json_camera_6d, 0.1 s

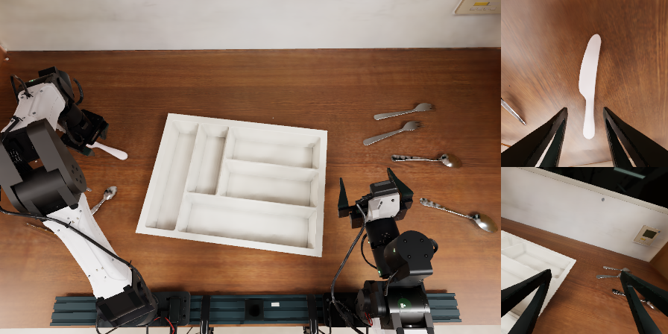R 238 25 679, -11 -87 48, 96 -22 -18, 94. L -416 -59 888, 0 39 92, 40 -85 35, 52. Camera 813, 0 -40 -91
{"right": {"position": [0.238, 0.025, 0.679], "rotation": [-0.258, -0.440, -0.860, 0.959, -0.221, -0.175], "gripper": 0.094}, "left": {"position": [-0.416, -0.059, 0.888], "rotation": [-0.917, -0.368, 0.154, 0.399, -0.846, 0.354], "gripper": 0.052}}

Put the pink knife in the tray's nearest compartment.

{"right": {"position": [0.238, 0.025, 0.679], "rotation": [-0.258, -0.439, -0.860, 0.959, -0.221, -0.175], "gripper": 0.094}, "left": {"position": [-0.414, -0.052, 0.906], "rotation": [-0.917, -0.358, 0.177, 0.399, -0.839, 0.370], "gripper": 0.051}}
